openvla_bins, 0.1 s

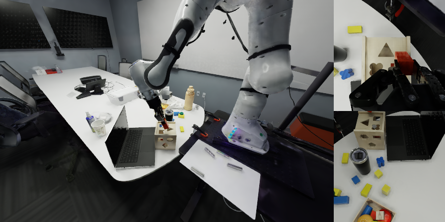R -20 59 645, 37 80 47, -1 51 -86, 29. Camera 628, 2 -84 -54

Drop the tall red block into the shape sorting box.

127 129 129 128 128 128 1
